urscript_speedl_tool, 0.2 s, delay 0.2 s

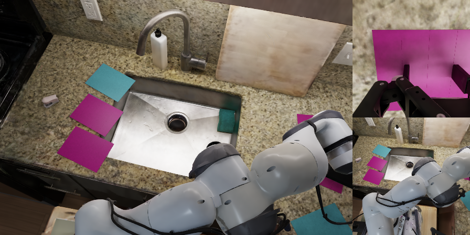R 537 1013 307, -2 100 0, -90 -2 43, 60. Camera 1023, 0 89 46, 100 0 0

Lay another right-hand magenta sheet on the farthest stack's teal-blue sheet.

speedl(in_tool([0.028, 0.148, -0.004, 0.00, 0.02, -0.12]), a=5)
rq_move(63)
